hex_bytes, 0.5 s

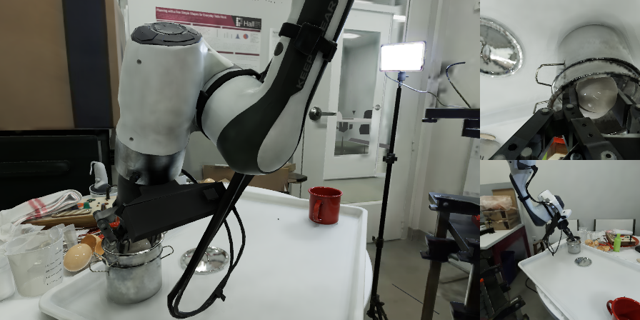R -169 232 445, -28 89 37, -76 3 -65, 39. Camera 323, 0 20 98, 100 -1 0

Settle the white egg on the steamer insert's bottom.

7FD80E7FD800800800FFF
